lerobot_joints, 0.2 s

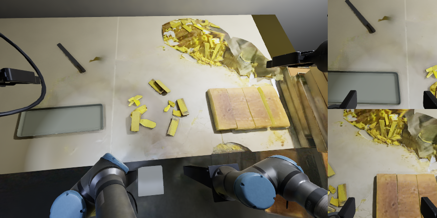R joints -73 -54 -111 -77 83 15, 379 -380 441, 51 1 -86, 0 -100 -1, 87. L joints -45 -54 -110 -86 73 40, 367 388 426, 46 1 -89, 3 -100 1, 88. Camera 130 20 765, 36 -7 -93, -8 -100 4
{"right_j1.pos": -72.5, "right_j2.pos": -53.9, "right_j3.pos": -110.6, "right_j4.pos": -77.2, "right_j5.pos": 82.7, "right_j6.pos": 15.3, "right_grip.pos": 99, "left_j1.pos": -44.9, "left_j2.pos": -53.6, "left_j3.pos": -110.0, "left_j4.pos": -86.3, "left_j5.pos": 73.1, "left_j6.pos": 39.7, "left_grip.pos": 100}

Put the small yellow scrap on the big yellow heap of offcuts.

{"right_j1.pos": -71.6, "right_j2.pos": -54.2, "right_j3.pos": -110.7, "right_j4.pos": -77.4, "right_j5.pos": 82.5, "right_j6.pos": 16.2, "right_grip.pos": 99, "left_j1.pos": -46.0, "left_j2.pos": -53.9, "left_j3.pos": -110.2, "left_j4.pos": -86.0, "left_j5.pos": 73.6, "left_j6.pos": 38.6, "left_grip.pos": 100}
